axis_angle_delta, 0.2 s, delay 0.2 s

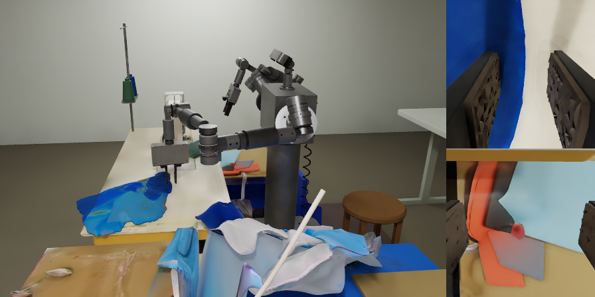R 170 -531 356, 35 0 -94, 0 -100 0, 61. L 485 198 261, -1 4 -100, -99 -13 0, 25. Camera 429 1714 951, -10 -93 -34, -99 11 0

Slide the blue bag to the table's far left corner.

right position: 0.0 0.0 0.0; gripper: 6.0
left position: -1.4 -0.3 4.3; rotation: 0.29 -0.41 -0.86 5.7; gripper: 3.4
